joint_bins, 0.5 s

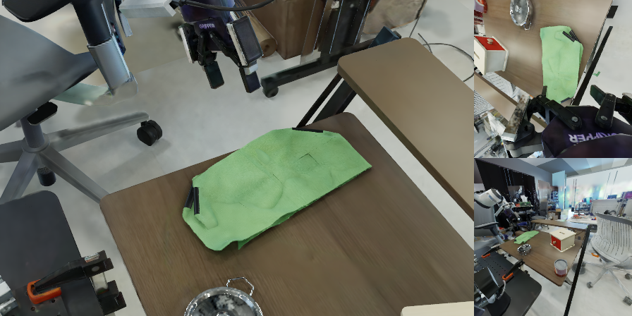R joints 49 49 -18 -84 -18 119 30, 607 300 132, 13 -48 -87, -25 83 -50, 89. Camera 315 -359 762, 28 62 -73, 91 -41 0

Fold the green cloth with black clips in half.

done
